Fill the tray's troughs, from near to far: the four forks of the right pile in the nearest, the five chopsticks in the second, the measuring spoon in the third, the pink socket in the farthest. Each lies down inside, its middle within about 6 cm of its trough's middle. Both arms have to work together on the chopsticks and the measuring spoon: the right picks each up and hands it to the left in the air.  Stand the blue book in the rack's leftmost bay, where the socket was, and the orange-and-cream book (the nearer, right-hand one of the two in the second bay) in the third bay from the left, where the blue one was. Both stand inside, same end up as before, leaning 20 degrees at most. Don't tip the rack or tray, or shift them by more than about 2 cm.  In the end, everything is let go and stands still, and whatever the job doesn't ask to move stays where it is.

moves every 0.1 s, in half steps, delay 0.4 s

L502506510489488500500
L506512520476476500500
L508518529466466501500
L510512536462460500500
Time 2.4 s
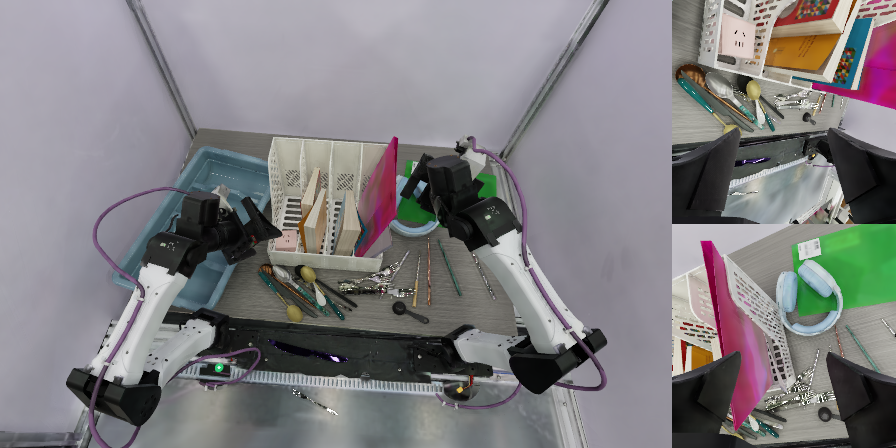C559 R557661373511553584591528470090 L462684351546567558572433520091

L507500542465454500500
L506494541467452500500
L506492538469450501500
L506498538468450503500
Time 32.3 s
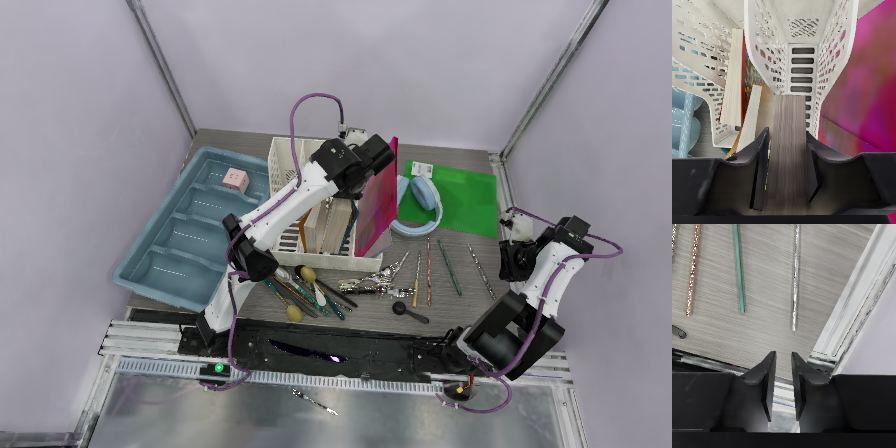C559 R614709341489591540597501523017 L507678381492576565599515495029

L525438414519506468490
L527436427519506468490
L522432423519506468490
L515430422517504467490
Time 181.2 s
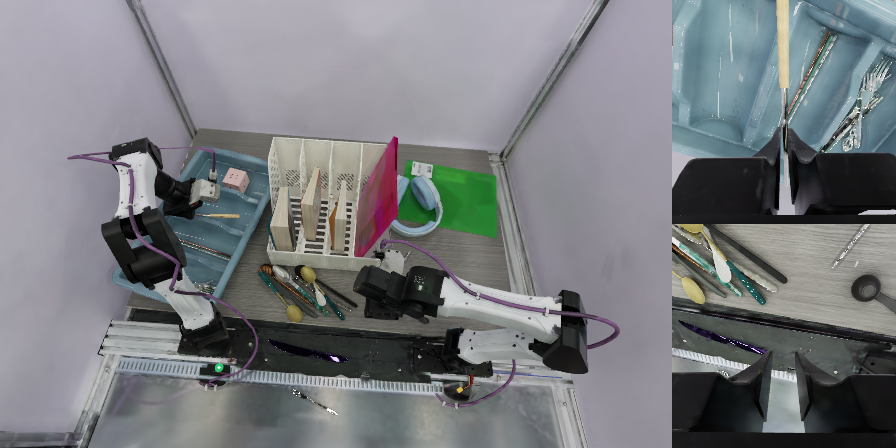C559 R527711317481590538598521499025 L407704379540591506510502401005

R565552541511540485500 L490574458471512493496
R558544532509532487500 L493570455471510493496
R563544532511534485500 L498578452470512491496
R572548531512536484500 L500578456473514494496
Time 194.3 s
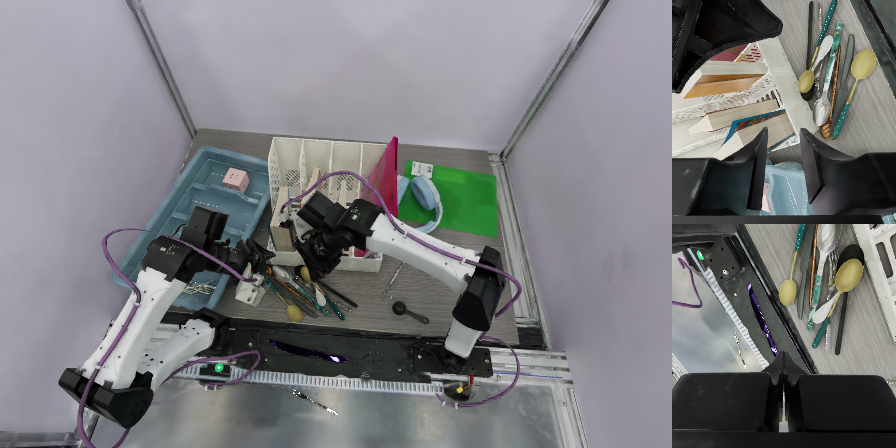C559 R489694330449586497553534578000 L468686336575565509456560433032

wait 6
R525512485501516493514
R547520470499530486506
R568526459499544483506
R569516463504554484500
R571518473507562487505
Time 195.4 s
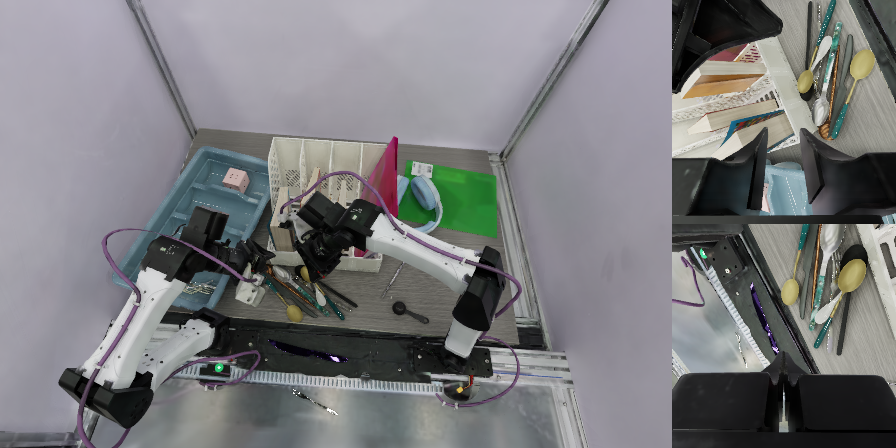C559 R489694330449586496553534578000 L468686336575565509456560433032

R569526482508564488505
R545522495507552493500
R544528505511552497500
R546532512514554499500
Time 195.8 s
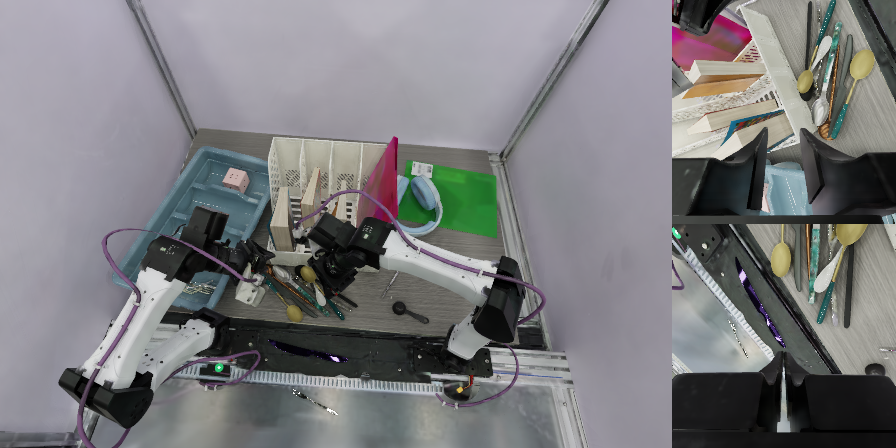C559 R501699320459591502568529568004 L468686336575565509456560433032

R539530511513546498500
R544526514514548499505
R543524521517552499505
R563542520518560495506
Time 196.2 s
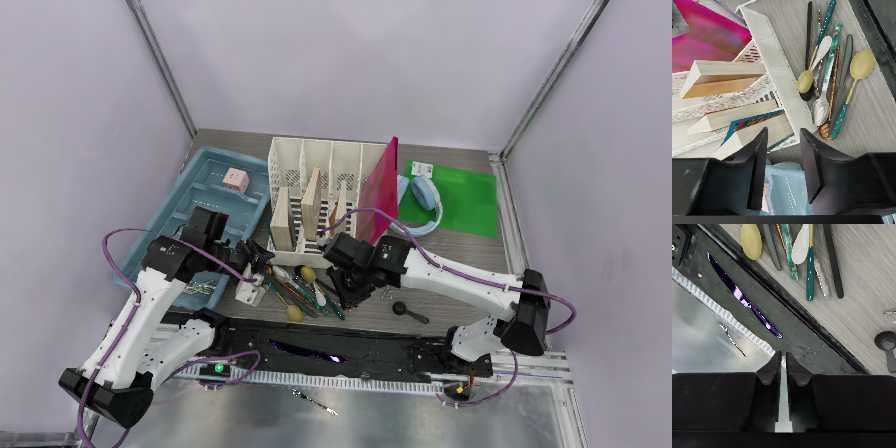C559 R511705317466593512582523553006 L468686336575565509456560433032

R569542523520564494500
R565538530520566494505
R565536536520566494500
R565536539519566491500
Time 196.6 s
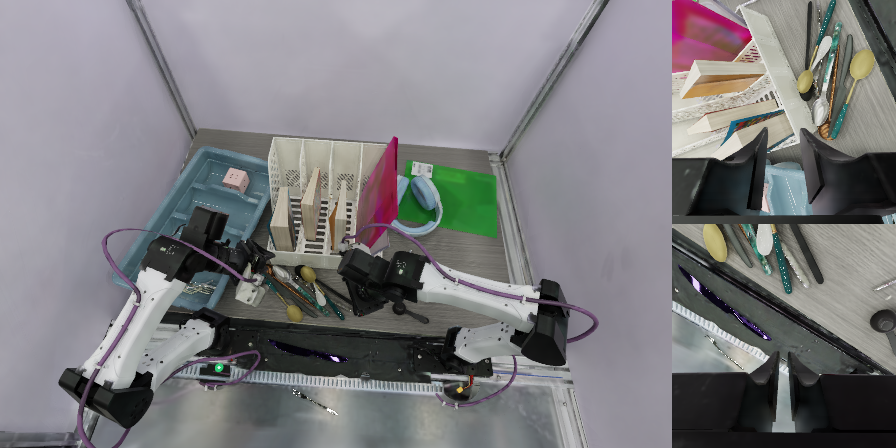C559 R520710316472593523591519537011 L468686336575565509456560433032

R569536540519566488500
R573534545521566486500
R577534547519566485500
R581532551519568482506
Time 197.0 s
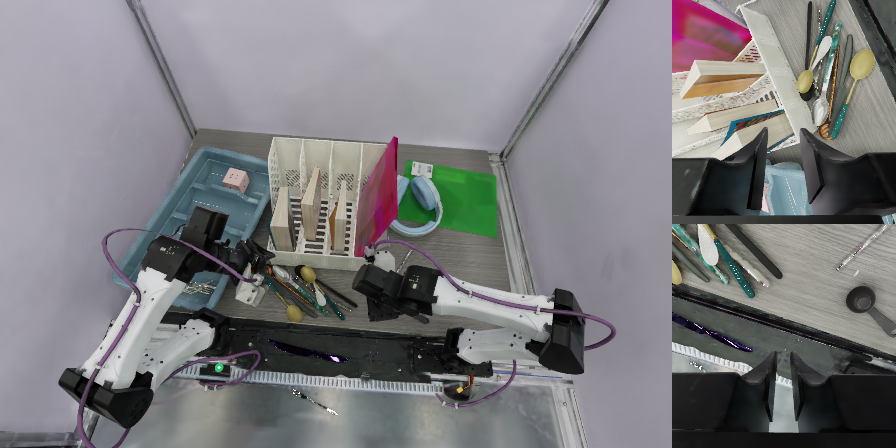C559 R530716317482592534598514514016 L468686336575565509456560433032

R583530552519568482506
R584526553519566479507
R588528552519564477500
R582528565519562474505
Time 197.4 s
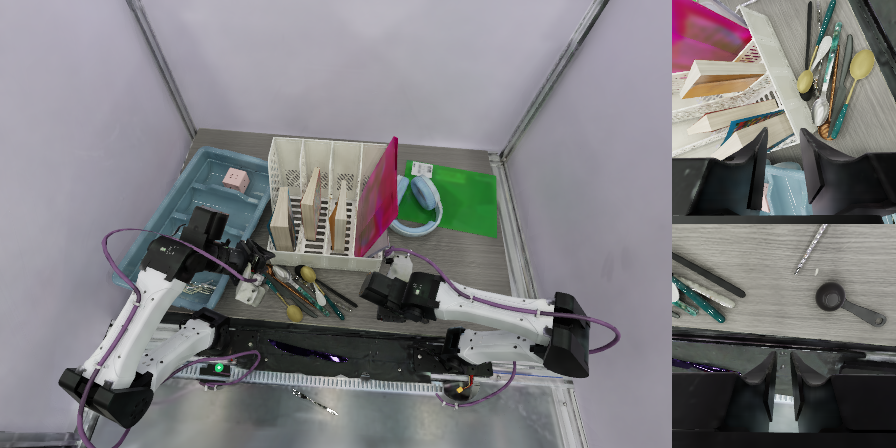C559 R538722321497591541599508489017 L468686336575565509456560433032

R577528576520560472500
R549524586519546477500
R520520587516532482500
R498512582517518488500
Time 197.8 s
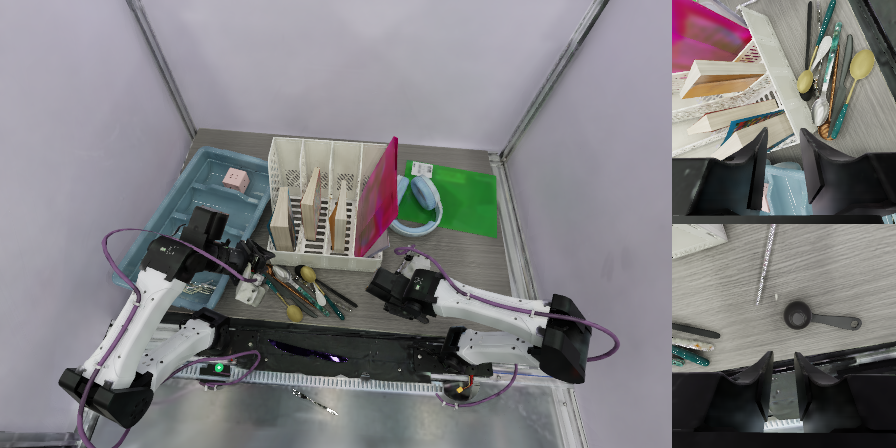C559 R548726327514589544593504463024 L468686336575565509456560433032

R487502578517512494500
R487492567517508497500
R494494557515506495500
R500498550512504492500
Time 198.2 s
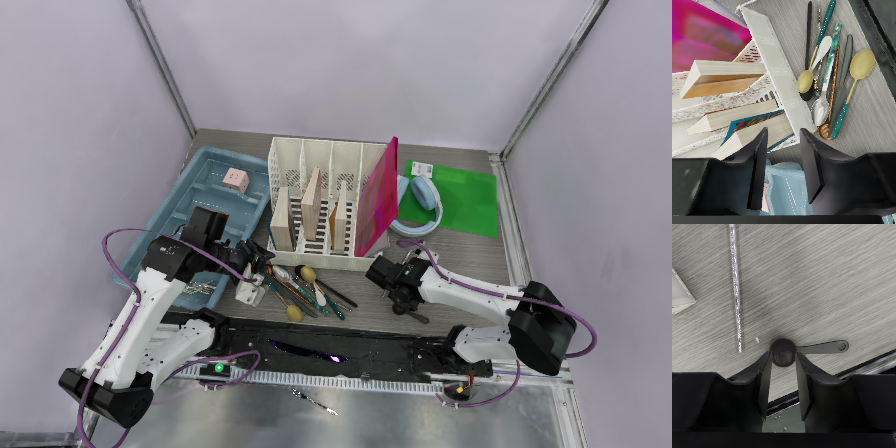C559 R553732335531586541584496446026 L468686336575565509456560433032

R505504545511504491500
R505504545510504490500
R503502544510504493500
R504500542510504493500
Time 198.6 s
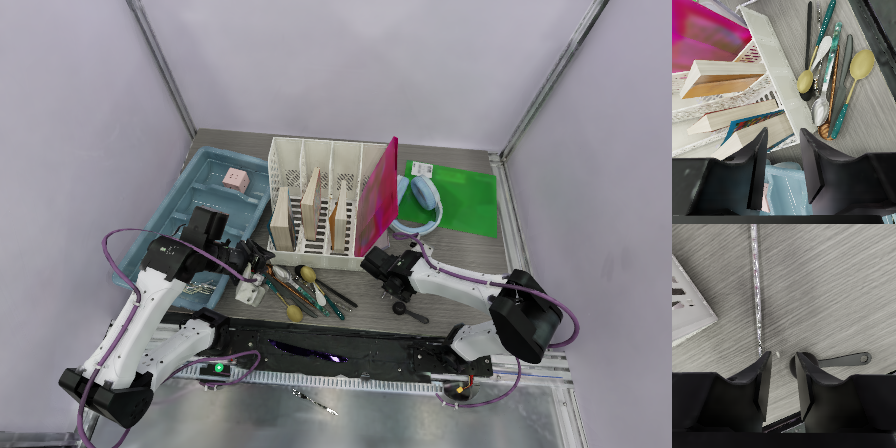C559 R550733341529585543583499445026 L468686336575565509456560433032

R504500542510504493500
R506498538510504493500
R508496532508504491500
R510492528508504491500
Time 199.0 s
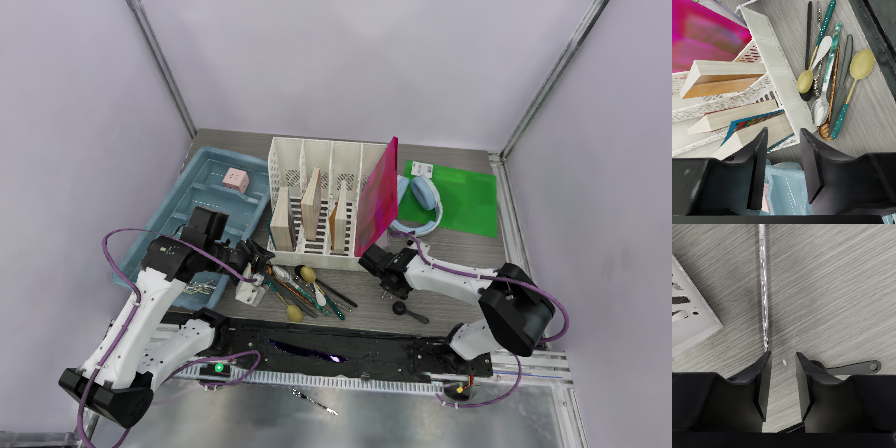C559 R549735343530585543584499445026 L468686336575565509456560433032

R511490526508506491500
R509490525508506491500
R512492525508506491500
R512494519507504493500
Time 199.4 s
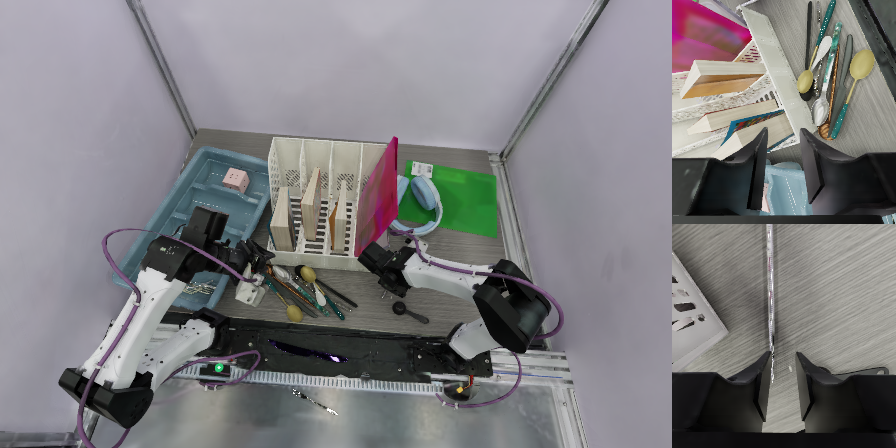C559 R548736345529585544584499445026 L468686336575565509456560433032

R512496511505504494500
R506496505
R503498503
hold
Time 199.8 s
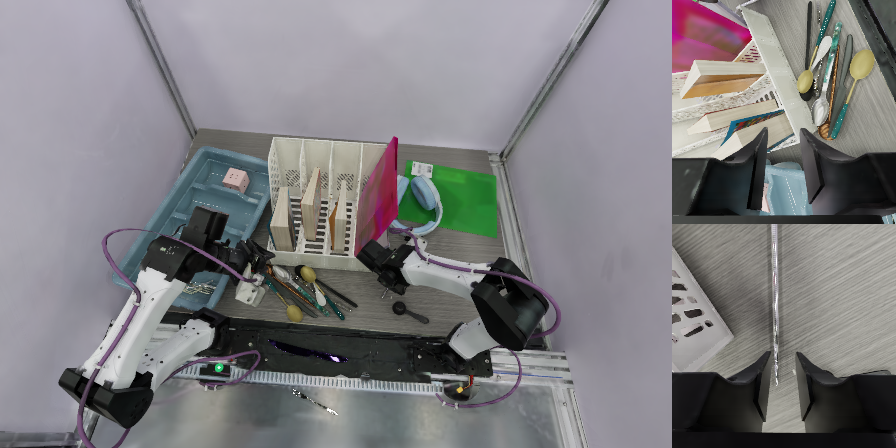C559 R549735347532583545583499444026 L468686336575565509456560433032

hold
hold
R497506500
R496510504
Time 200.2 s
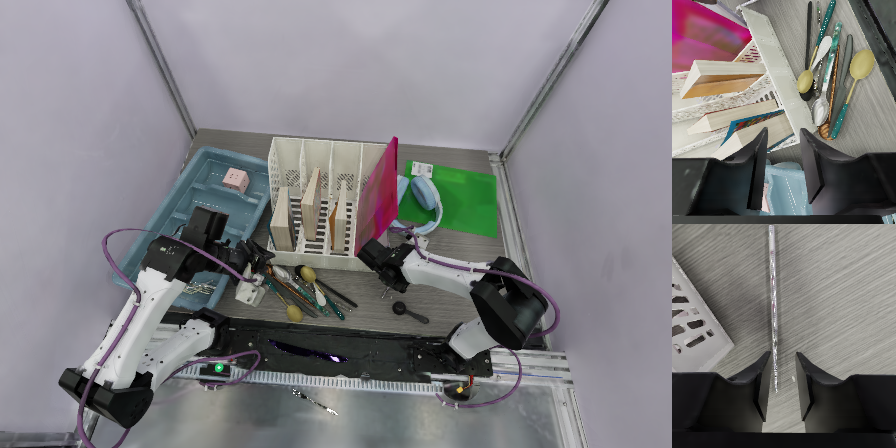C559 R550734348534582547583498444026 L468686336575565509456560433032

R495514509
R492516512
R492510512
R492504509
R492500506
R493500505
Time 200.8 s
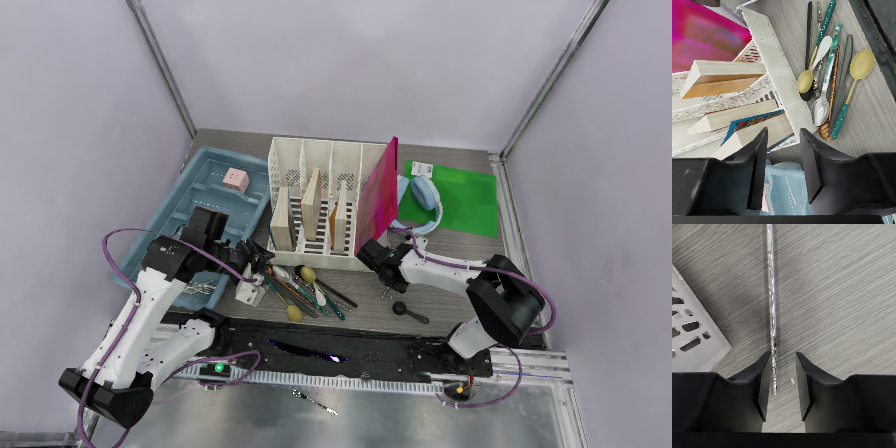C559 R550736349535582545582497443026 L468686336575565509456560433032

R494500503
R494500503
R494500503
hold
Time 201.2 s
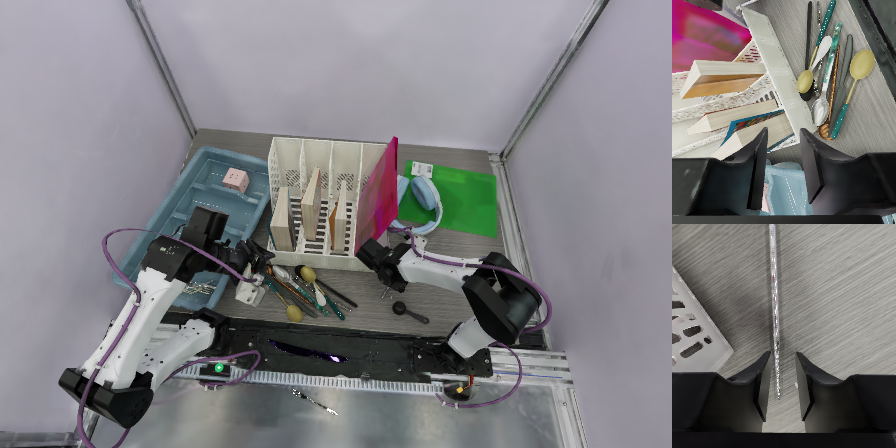C559 R550737350534582546582497443026 L468686336575565509456560433032

hold
hold
hold
hold
R500508497
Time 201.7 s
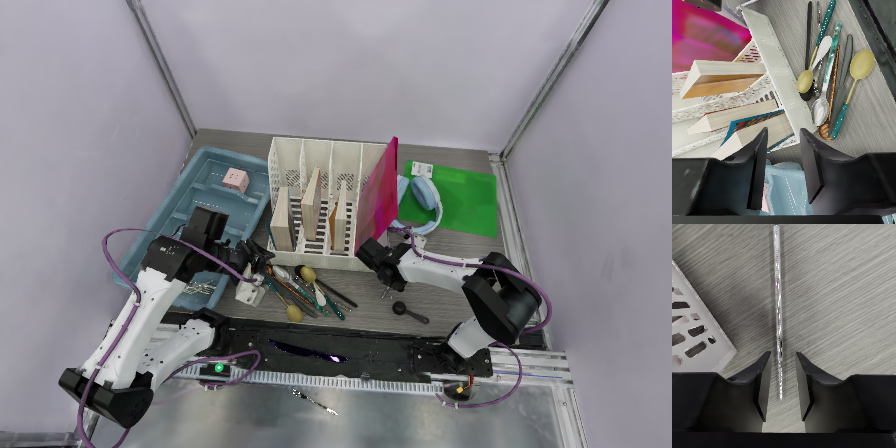C559 R549737350534582547582498443026 L468686336575565509456560433032

R500514497
R500520497
R501524496
R504520493
R508522491
R511524488
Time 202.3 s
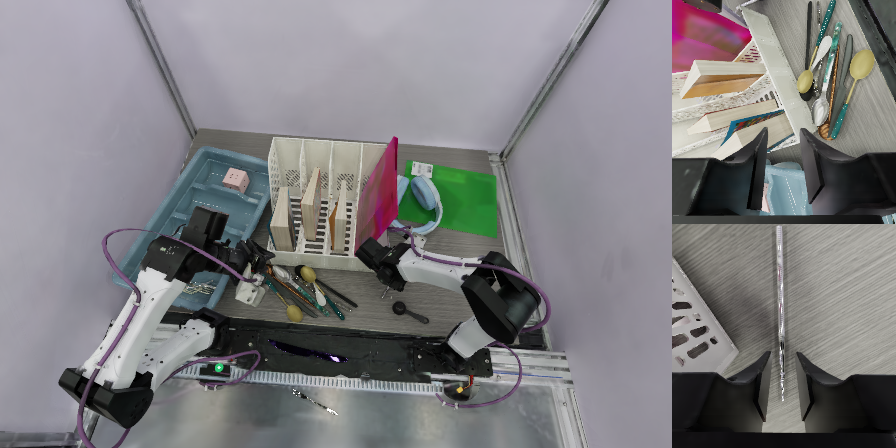C559 R548737351533582547582499443026 L468686336575565509456560433032

R512526487
R512526484
R511520485
R511518485
